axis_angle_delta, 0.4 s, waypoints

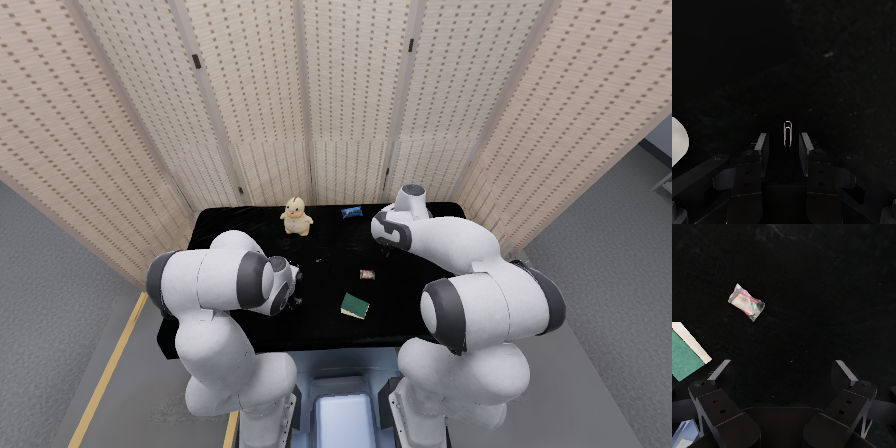R 479 -213 210, 0 0 -100, 53 -85 0, 85. L 330 216 29, 0 0 -100, -31 -95 0, 28. Camera -120 33 1109, 63 -1 -78, -1 -100 1

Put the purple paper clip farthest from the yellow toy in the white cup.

right position: 0.0 0.0 0.0; gripper: 8.5
left position: 0.1 -0.4 -1.3; rotation: -0.07 0.16 0.99 0.1
